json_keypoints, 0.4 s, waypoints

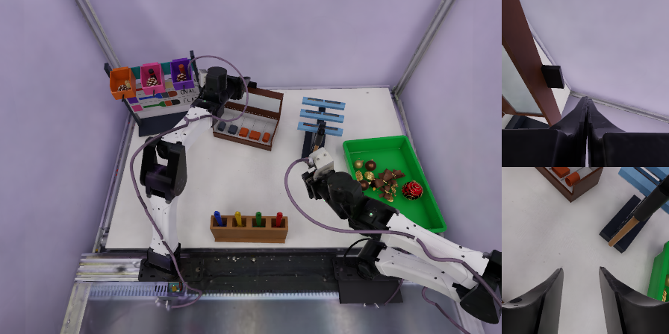R 242 -132 197, 85 38 -37, 46 -87 18, 38. L 598 65 240, 90 -30 -33, 31 -11 94, 0. Camera -157 29 973, 48 2 -88, 0 -100 -3
{"right": {"points": [140.1, -177.3, 241.3, 228.2, -106.7, 191.3, 255.3, -157.3, 201.7]}, "left": {"points": [490.0, 101.0, 279.9, 600.7, 64.3, 249.7, 594.4, 66.5, 230.8]}}

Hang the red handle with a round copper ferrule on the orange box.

{"right": {"points": [122.4, -175.7, 260.8, 168.2, -84.0, 191.5, 215.5, -119.8, 201.5]}, "left": {"points": [490.4, 97.9, 276.7, 601.6, 62.4, 247.1, 595.4, 64.4, 228.2]}}
